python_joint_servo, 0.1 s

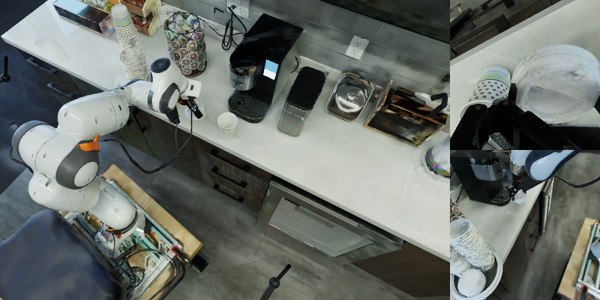R joints 5 -13 4 -140 -13 142 35, 521 59 156, 28 -11 -96, 31 95 -2, 79. Camera 36 -515 1198, 36 30 -89, 65 -76 1
arm.servo_j([0.088, -0.233, 0.065, -2.438, -0.221, 2.484, 0.606])
arm.gripper.move(0.079)

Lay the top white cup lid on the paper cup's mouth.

arm.servo_j([0.066, -0.190, 0.006, -2.405, -0.197, 2.526, 0.497])
arm.gripper.move(0.069)
